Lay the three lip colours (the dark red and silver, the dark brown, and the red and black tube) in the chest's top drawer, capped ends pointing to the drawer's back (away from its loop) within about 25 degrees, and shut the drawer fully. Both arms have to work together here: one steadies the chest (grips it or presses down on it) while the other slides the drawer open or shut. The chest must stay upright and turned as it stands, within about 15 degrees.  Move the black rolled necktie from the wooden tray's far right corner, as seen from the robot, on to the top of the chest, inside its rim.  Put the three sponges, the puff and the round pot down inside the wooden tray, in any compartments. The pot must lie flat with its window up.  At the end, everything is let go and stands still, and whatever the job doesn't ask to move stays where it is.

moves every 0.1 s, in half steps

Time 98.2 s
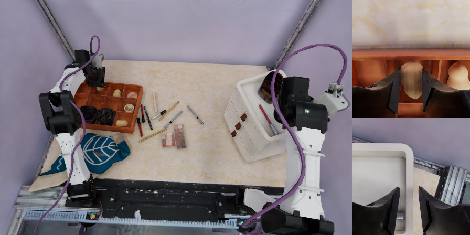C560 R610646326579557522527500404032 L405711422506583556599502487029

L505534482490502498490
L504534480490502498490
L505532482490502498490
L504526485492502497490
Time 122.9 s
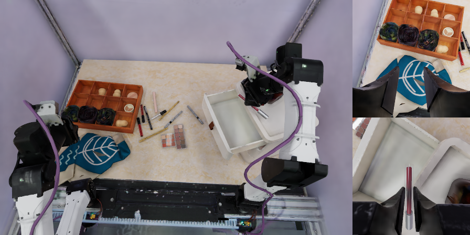C560 R568649354460583539569499573013 L410658334488543590599500513040

R401434542571396492490
R399438543575396491490
R407460537568406491490
R419480530562416492490
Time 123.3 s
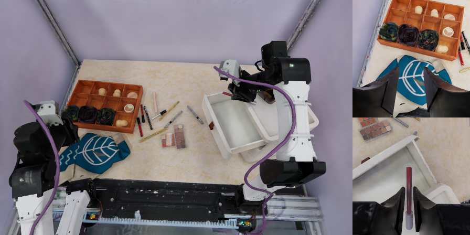C560 R555647358446577534528478593013 L410658334488543590599500513040

R436494520549436496490
R448488512544448500490
R460466509541462504490
R465458505536470506490
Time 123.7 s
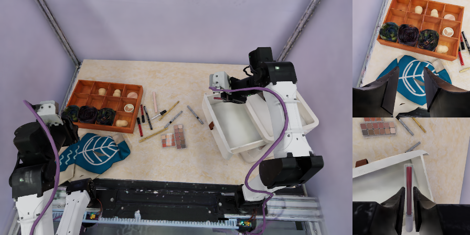C560 R548654360441576526501468595013 L410658334488543590599500513040

R471456500527480507490
R477456497523486507490
R480456496521490508490
R483456497519492509490
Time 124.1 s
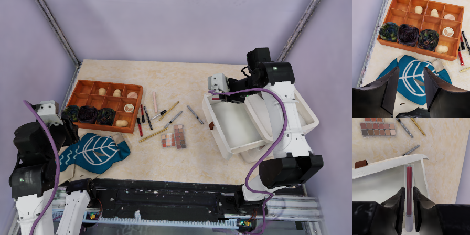C560 R547654360440576525497467594013 L410658334488543590599500513040

R484456498519492509490
R484454498519492509490
R486454498520494511490
R486456498519494509490
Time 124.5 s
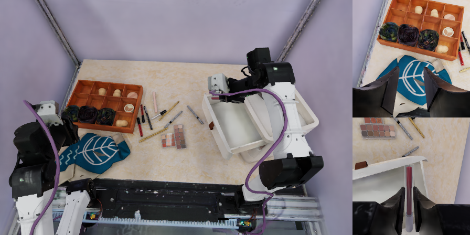C560 R546653360439575525496465594013 L410658334488543590599500513040

R490462498517496508490
R494478501511498504490
R497494503
R501504506
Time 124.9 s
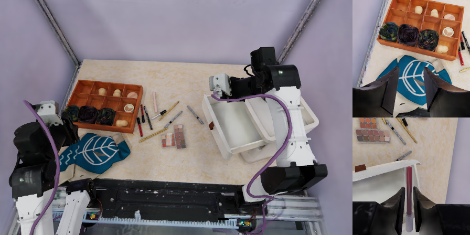C560 R545648359436570530495457590013 L410658334488543590599500513040

R501508506
R502508504
R502508504
R502508504
R502508504
R502508504
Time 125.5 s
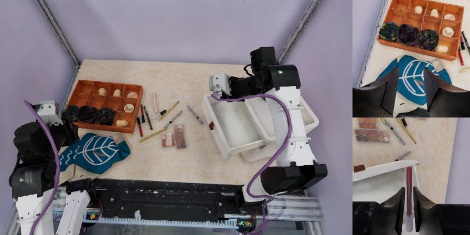C560 R545648359436570530495457590013 L410658334488543590599500513040

R503508501
R503504501
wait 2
R495510504499496507490
R488518508499492513490
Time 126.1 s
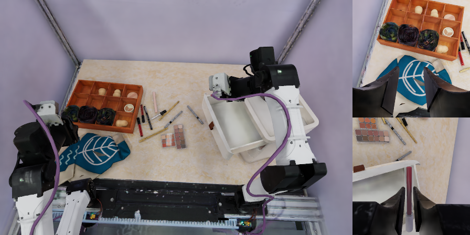C560 R544649359435570529495458590013 L410658334488543590599500513040

R487542506494490520490
R488562503487488525490
R505562498483492521490
R519556494483494516490
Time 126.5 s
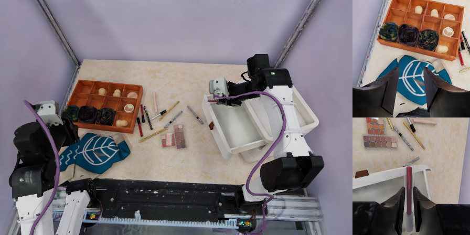C560 R544658359429567521495465594013 L410658334488543590599500513040

R531542497488496508490
R542538496489496500490
R546538506493498494490
R545538513497500488490
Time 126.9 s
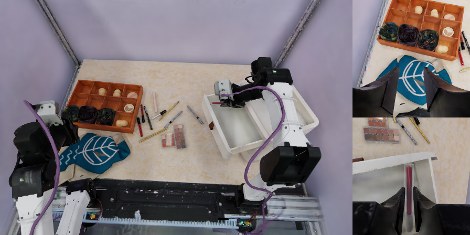C560 R549665361429568518494469595013 L410658334488543590599500513040

R536538512498504481490
R532540508497508473490
R527544506497508469490
R521548502496508467490
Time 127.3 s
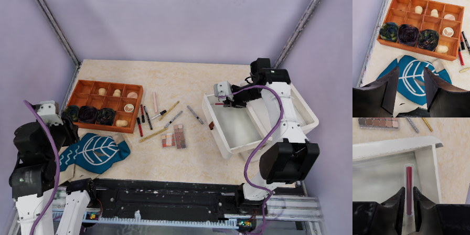C560 R553669363436574520493469595013 L410658334488543590599500513040

R513546499498504466490
R510542498499506468490
R512534497500506471490
R513528494502506475490
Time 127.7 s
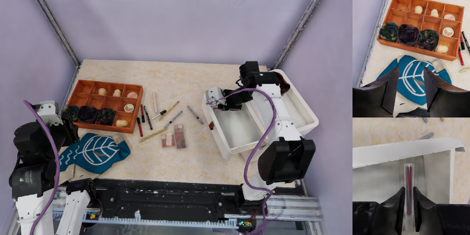C560 R552677364448584517488473595013 L410658334488543590599500513040

R508518488501502482490
R503510483500500489490
R503498483501500493490
R505498482
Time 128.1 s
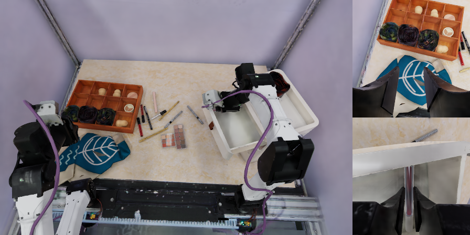C560 R552679363452586517486473595013 L410658334488543590599500513040

R506498484
R506498484
R506498484
R506498484
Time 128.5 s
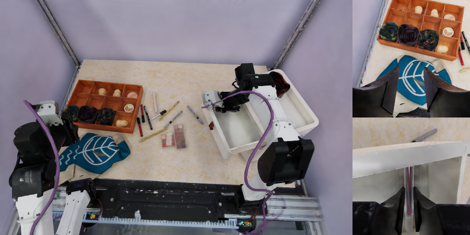C560 R552679363452586518486472595013 L410658334488543590599500513040

R506498484
R505498487
R502498490
R501498493
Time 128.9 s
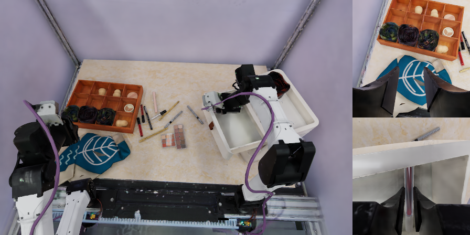C560 R552679362453587517486473595013 L410658334488543590599500513040

R500498496
hold
hold
hold
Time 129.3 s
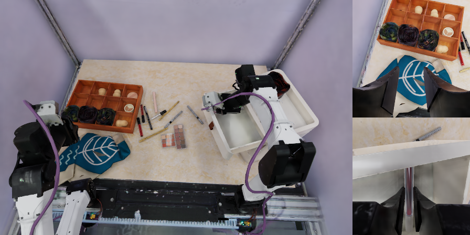C560 R552679361454587517486474595013 L410658334488543590599500513040

hold
R499498503501500502514
R499498503501500502512
R499500503500500500511
hold
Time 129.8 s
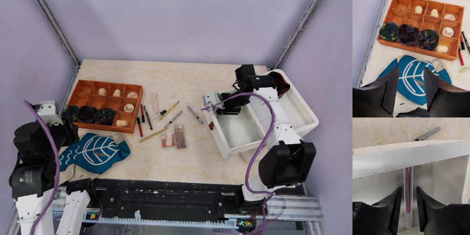C560 R552679361454587518486473595025 L410658334488543590599500513040

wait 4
R499488494
R498474486496502502500
R495444485501502502500
R494414487508502503500
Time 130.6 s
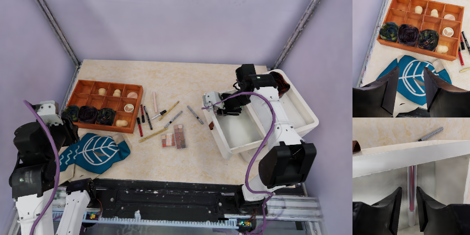C560 R552676360454587516487475596025 L410658334488543590599500513040

R495394494514504502500
R500390489515506500500
R491392489509514500500
R481398491502522499500
